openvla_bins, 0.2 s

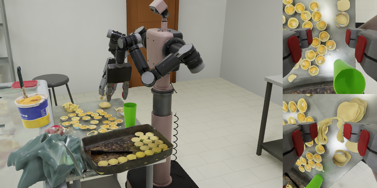R -255 5 2100, -32 94 14, 61 9 79, 58. L -159 26 1884, -13 73 68, 95 -10 29, 87. Base. Camera 845, 0 -94 -34

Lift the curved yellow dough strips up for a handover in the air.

119 126 137 128 157 132 138 128 128 128 128 128 128 204 128 128 128
